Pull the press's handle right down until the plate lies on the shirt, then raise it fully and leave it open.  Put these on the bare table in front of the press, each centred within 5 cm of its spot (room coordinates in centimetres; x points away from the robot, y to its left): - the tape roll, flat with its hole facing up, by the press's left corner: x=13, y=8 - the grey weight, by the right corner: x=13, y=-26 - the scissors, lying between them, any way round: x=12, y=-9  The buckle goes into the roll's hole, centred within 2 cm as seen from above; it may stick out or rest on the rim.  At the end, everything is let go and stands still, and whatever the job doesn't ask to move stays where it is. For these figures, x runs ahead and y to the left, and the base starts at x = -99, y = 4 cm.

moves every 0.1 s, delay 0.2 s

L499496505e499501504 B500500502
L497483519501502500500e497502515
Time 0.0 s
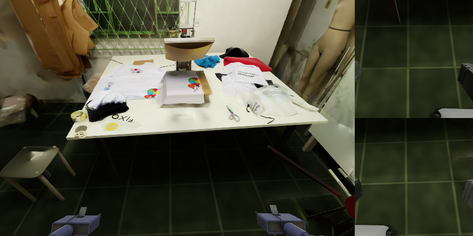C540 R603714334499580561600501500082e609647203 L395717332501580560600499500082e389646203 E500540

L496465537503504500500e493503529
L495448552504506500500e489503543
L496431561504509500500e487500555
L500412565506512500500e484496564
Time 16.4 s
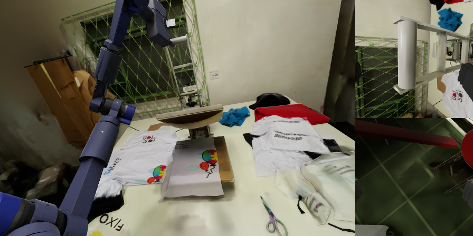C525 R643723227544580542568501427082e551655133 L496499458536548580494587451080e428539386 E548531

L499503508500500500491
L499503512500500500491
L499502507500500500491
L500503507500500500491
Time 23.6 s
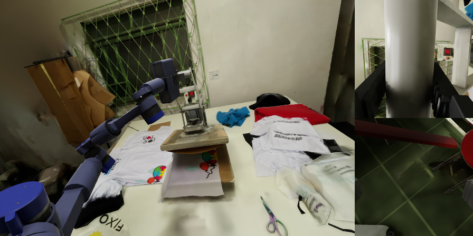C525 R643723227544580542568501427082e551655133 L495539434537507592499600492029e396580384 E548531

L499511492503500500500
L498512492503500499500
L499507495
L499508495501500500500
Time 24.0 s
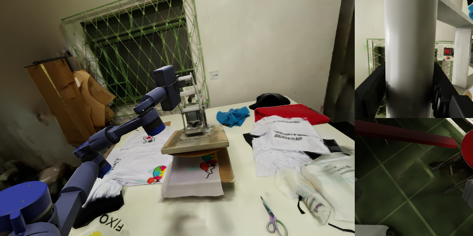C525 R643723227544580542568501427082e551655133 L494544430538502593500600498029e392583383 E548531

L499510493503500500500
L499512493503500500500
L499513493503500500500
L499512493503500500500
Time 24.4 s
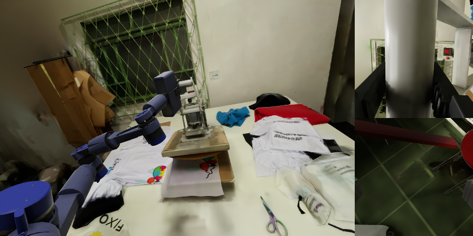C525 R643723227544580542568501427082e551655133 L494547428538499593500600501029e390584382 E548531

L499512493503500500500
L499512492503500499500
L499513492503500499500
L499508496
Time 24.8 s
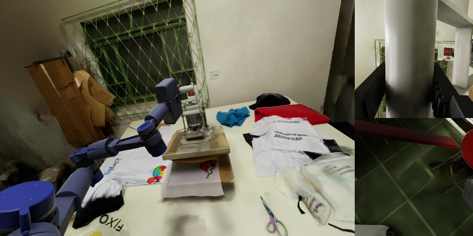C525 R643723227544580542568501427082e551655133 L494553424537493592501600507029e387586380 E548531

L499508496501500500500
L499511494502500500500
L499513494503500500500
L499513494503500500500
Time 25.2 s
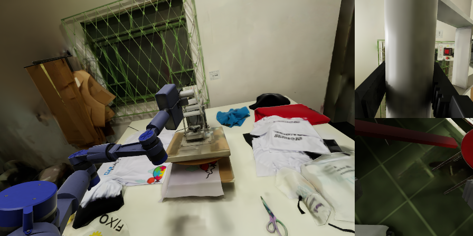C525 R643723227544580542568501427082e551655133 L493556422538491592501600510029e386588379 E548531

L499513494503500500500
L499513494503500499500
L499513494503500499500
L499513493503500500500
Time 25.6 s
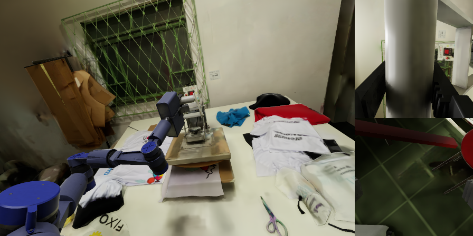C525 R643723227544580542568501427082e551655133 L493562419538485591502599516029e384590378 E548531

L500508496
L499508497501500500500
L499511495502500499500
L499513495503500499500
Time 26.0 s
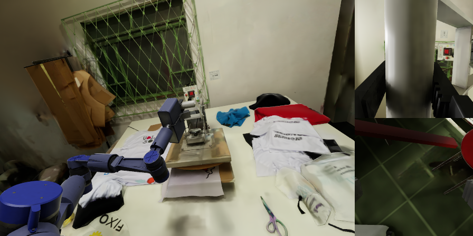C525 R643723227544580542568501427082e551655133 L493566417538482591502598519029e383591377 E548531

L499513495503500499500
L499514495503500500500
L499514495503500500500
L499513495503500500500
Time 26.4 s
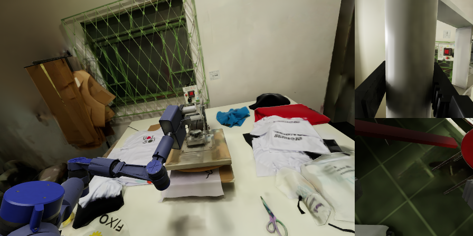C525 R643723227544580542568501427082e551655133 L493571415537477590503597524029e382593376 E548531

L499513495503500499500
L499509498
L499509498501500500500
L499512497502500500500
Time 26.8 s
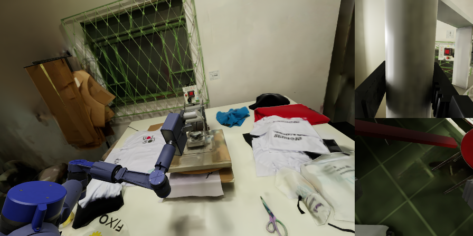C525 R643723227544580542568501427082e551655133 L492575413537473589503596528029e382595375 E548531

L499514497503500500500
L499514497503500499500
L499514496502500499500
L500515496502500500500
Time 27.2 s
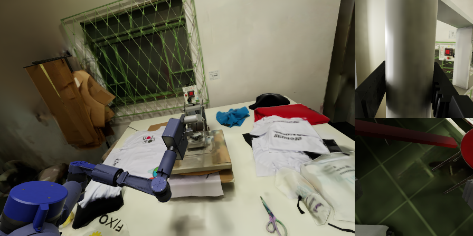C525 R643723227544580542568501427082e551655133 L492580412537469587504595532029e382596374 E548531

L500515497503500500500
L499514497503500499500
L499509498
L500510499501500500500
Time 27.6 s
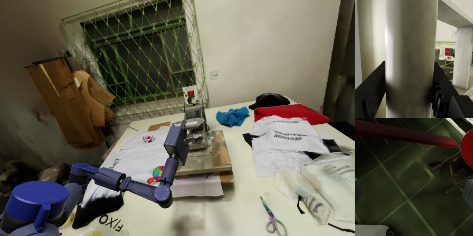C525 R643723227544580542568501427082e551655133 L492586410537464586505593537029e383598374 E548531

L500513498502500500500
L499515498502500500500
L499515498502500500500
L499515498503500499500
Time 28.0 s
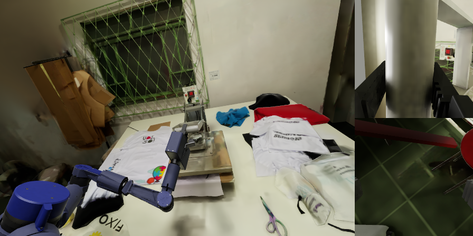C525 R643723227544580542568501427082e551655133 L492590409537461585505592540029e384600373 E548531

L499515499503500499500
L500515498502500500500
L500515498502500500500
L499510500
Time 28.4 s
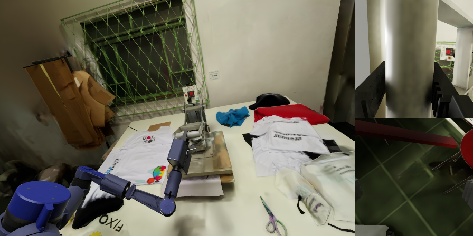C525 R643723227544580542568501427082e551655133 L492595408536457583506589544030e385603373 E548531

L499509500501499500500
L500511500502500499500
L500511500
L500510500501500500500
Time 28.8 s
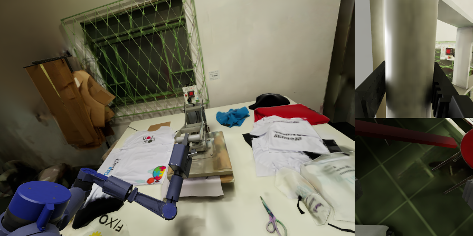C525 R643723227544580542568501427082e551655133 L491599407536454581506588548030e387604372 E548531

L500510500
L499510501501500500500
L499509501
L500508500500500500500
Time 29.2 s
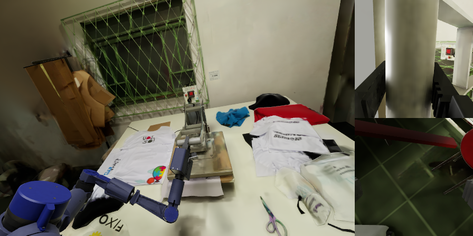C525 R643723227544580542568501427082e551655133 L491603407536451580507586550030e388606372 E548531

L500507501501500500500
L500507501
L500507501
L500506501
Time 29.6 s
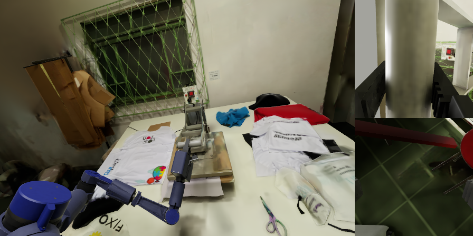C525 R643723227544580542568501427082e551655133 L491605406536450579507585552030e389607372 E548531

L499506501500500500500
L499506501
L500505501
L500505501500500500500
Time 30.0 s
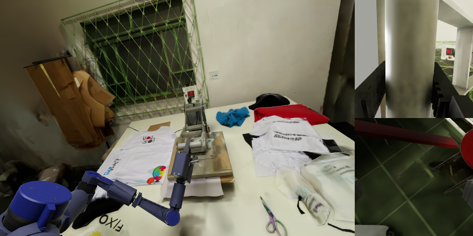C525 R643723227544580542568501427082e551655133 L491606406536449578507585552030e389608371 E548531

L500505501
L500505501
L499505501
L499505501500500500500
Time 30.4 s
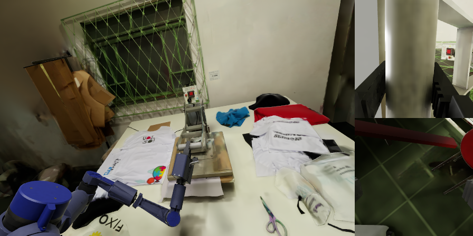C525 R643723227544580542568501427082e551655133 L491607406536448578507585553030e390608371 E548531

L500505501
L500506501
L500506501500499500500
L500507501
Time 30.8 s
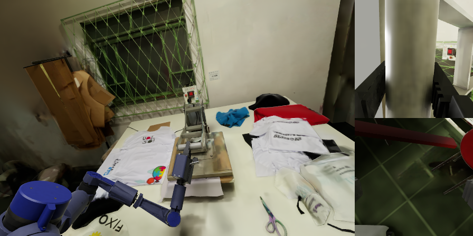C525 R643723227544579542568501427082e551656133 L491607406535447577508584554030e391609371 E548531

L500507502
L500506502
L500506501
L500506501
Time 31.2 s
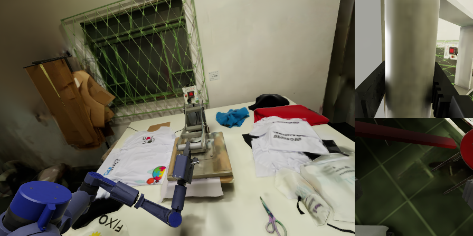C525 R643723227544579542568501427082e551656133 L491607406534445577508583556030e390607372 E548531

L500506502
L500507502
L500507501
L500506501
L500506502
L500482505493500502500
L500459507487501502500
L500449509487501501500
L500446512487500501500
L501447515487500501500
L501448518487500501500
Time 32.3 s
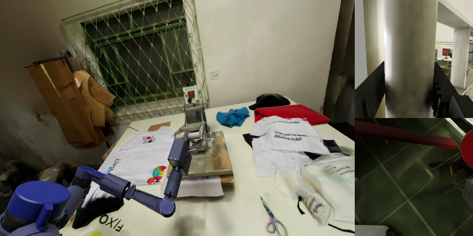C525 R643723227544580542568501427082e551656133 L493587410538467587504594534029e384598374 E548531

L501448520487499501500
L501448522487499501500
L502449524488500501500
L503450527488500501500
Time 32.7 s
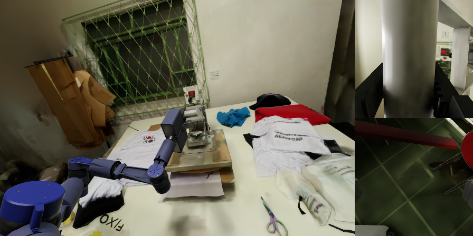C525 R643723227544580542568501427082e551656133 L494567418538484591501599517030e384590377 E548531

L503452529487500501500
L503451531487500500500
L504454534487500500500
L505455535488500500500
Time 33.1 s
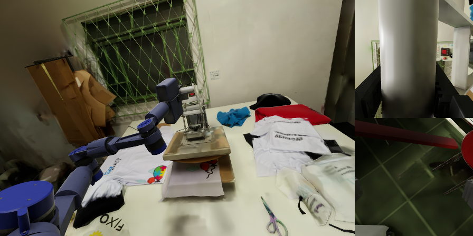C525 R643723227544580542568501427082e551656133 L495547430539503592499600497030e391582382 E548531

L505458537488500501500
L505459538487500501500
L505461540487500501500
L506463541488500501500
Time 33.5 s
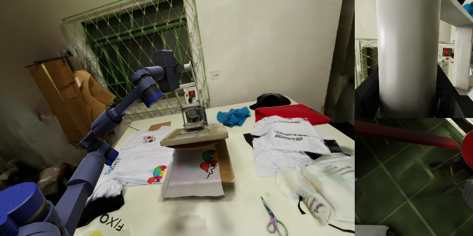C525 R643723227544580542568501427082e551656133 L497527449538524589496597475030e406568388 E548531

L506466543488500500500
L506468544487500501500
L504478529492500500500
L503489514496500500500
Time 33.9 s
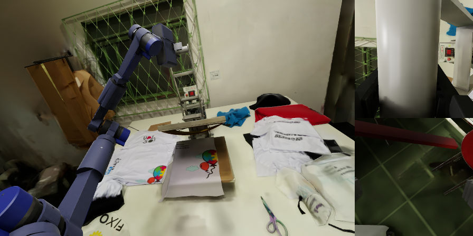C525 R643723227544580542568501427082e551656133 L499514468537541584495591458030e419555389 E548531

L503495511497500501500
L503493511498500500500
L502494511497500500500
L502494511497500500500
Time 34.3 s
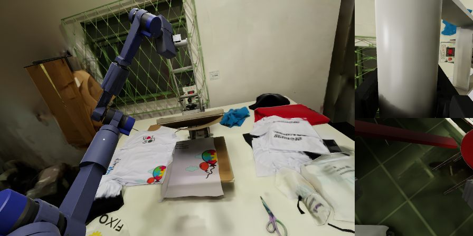C525 R643723227544580542568501427082e551656133 L499511473536545582495588454030e426547388 E548531

L503494511497500500500
L503494511497501501500
L502496506499501500517
L501499501500500500516
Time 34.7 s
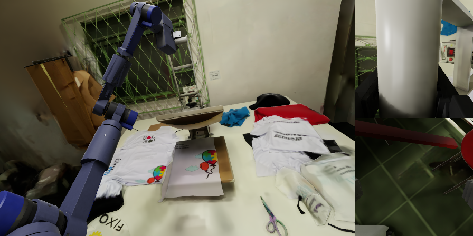C525 R643723227544580542568501427082e551656133 L500509478536549579494586450030e429543387 E548531

L500501501500500500507
hold
hold
hold
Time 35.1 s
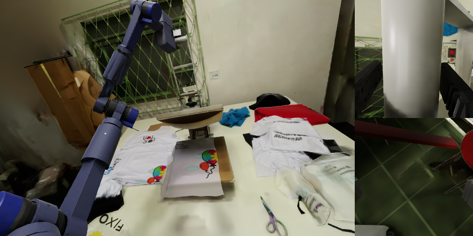C525 R643723227544580542568501427082e551656133 L500508478537548580494587450045e430541387 E548531

L497494490
L492486480
L489481475
L488479473
L488479473
L489480474
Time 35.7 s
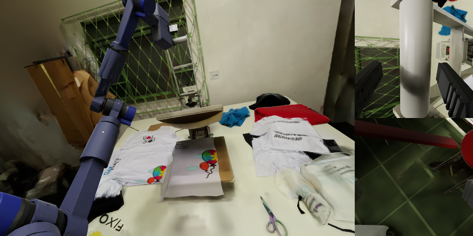C525 R643723227544580542568501427082e551656133 L496501468536548580493587450045e428538386 E548531

L494489486
L499498498
L500501501
hold
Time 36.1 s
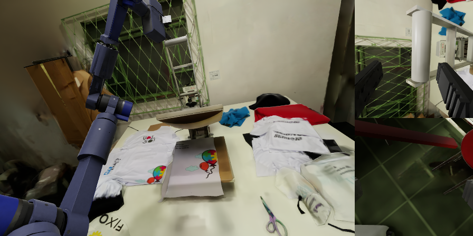C525 R643723227544580542568501427082e551655133 L493495461537548580494587451045e427536385 E548531

L508504499500501502500e503500500
L528516495500504506500e509501499
L554533489500509511500e517503499
L576553482499514515500e526505498
L592573473498517519500e533508497
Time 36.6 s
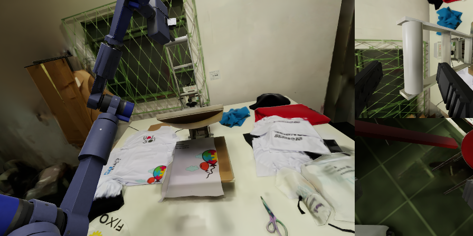C525 R643723227544580542568501427082e551655133 L509506457538553576479585452045e433537385 E548531

L600595463497520522500e539511495
L600616451495522524500e543515493
L591633441493523525500e546519490
L577647431492524526500e546523488
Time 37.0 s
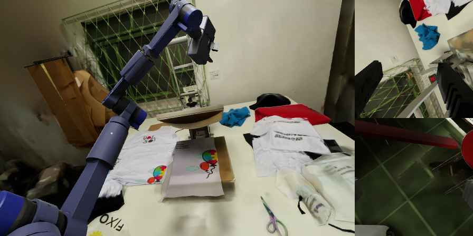C525 R643723227544580542568501427082e551656133 L546542442539567563444572459045e446541383 E548531

L538586458495513514500e526514493
L527589454494512514500e526516491
L530633429491518521500e538524484
L516588452494511513500e525518490
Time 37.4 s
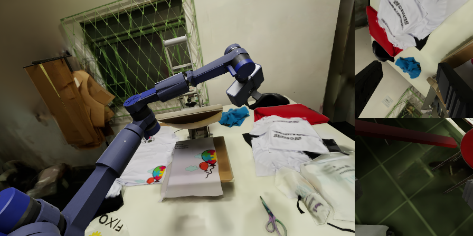C525 R643723227543580542568501427082e551655133 L570599415530585543414543474045e462549378 E548531

L504581453494510512500e522518489
L497615432490514518500e531525482
L486622426489514519500e532530479
L480601436491511516500e526526481
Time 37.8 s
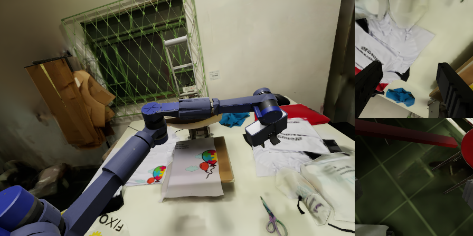C525 R643723227544580542568501427082e551655133 L572637392517594530403522486045e473557372 E548531

L477580448493509513500e521522483
L480556463495506509500e513516488
L488531479497503505500e507509493
L496512492e502504498
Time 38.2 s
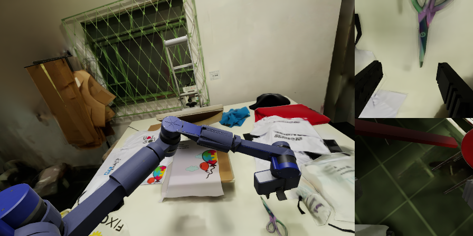C525 R643723227544580542568501427082e551655133 L563674369501598517400501499045e483566365 E548531

L499502498
hold
hold
hold
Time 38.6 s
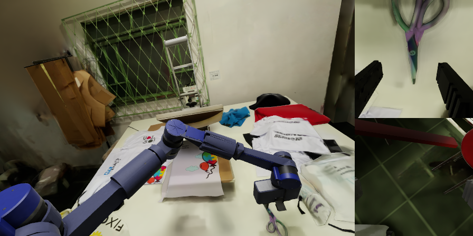C525 R643723227544580542568501427082e551655133 L563676368500599517400500500045e484571363 E548531

hold
L500519502e503512497
L500553505e507535489
L497559503e507539486
L497530499e503520493
L499506499
hold
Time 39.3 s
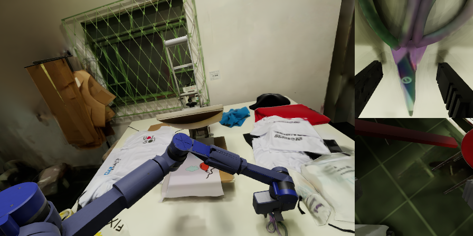C525 R643723227544580542568501427082e550655133 L562694369500599517400500500045e486579360 E548531

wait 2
L500502500
L500502500
L500503500
L500503500
L500503499
L500502500
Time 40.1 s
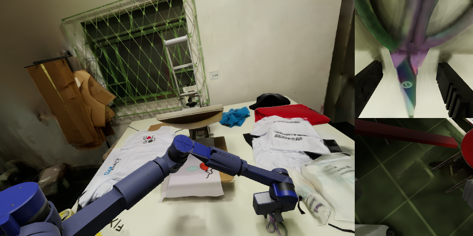C525 R643723227544580542568501427082e550655133 L562694369500599517400500500045e486580360 E548531

L500502500
L500502500
L500503500
L500500500
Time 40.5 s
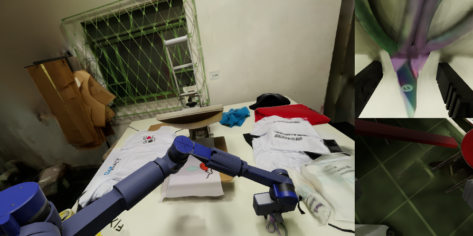C525 R643723227544580542568501427082e551655133 L562695369500599517400500500045e486581360 E548531

L500500500
hold
hold
L500501500500500500460
L500501500500500500460
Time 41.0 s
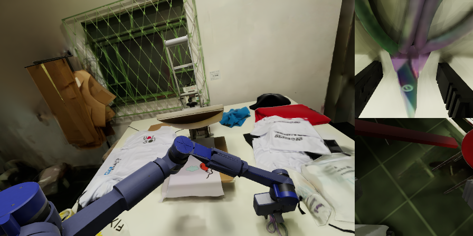C525 R643723227544580542568501427082e551655133 L562695369500599517400500500045e486581360 E548531

L500501499500500500468
L499500501500500500475
L500498500500500500475
L500500500500500500475
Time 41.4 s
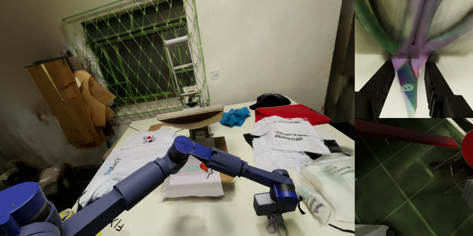C525 R643723227544580542568501427082e551655133 L562695369500599517400500500025e486580360 E548531

L500487500
L500474500
L491468496
L480466491
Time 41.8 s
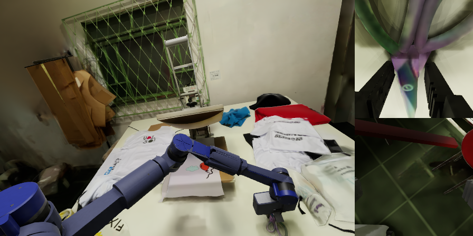C525 R643723227544580542568501427082e550655133 L561688368500599516400500500025e483575364 E548531

L472469488
L467473486
L466474486
L467475485
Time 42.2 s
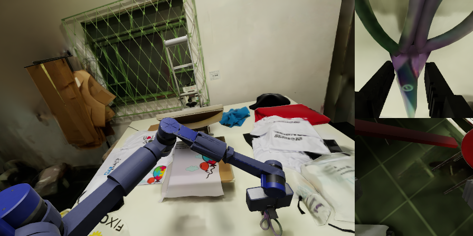C525 R643723227544580542568501427082e551655133 L548676362500599516400500500025e475564371 E548531

L482485493
L496496500
hold
hold
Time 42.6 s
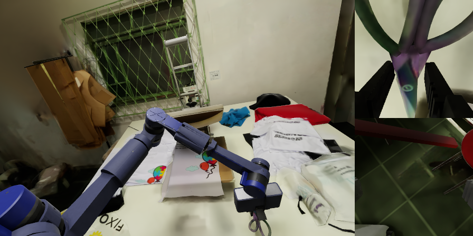C525 R643723227544580542568501427082e551655133 L541670359500599517400500500025e468561376 E548531

hold
L494504499499499500490e495507503
L478514498497497501490e477526513
L457525499495493501490e454547521
L438531505495489500490e431560522
L426530515497486500490e415562516
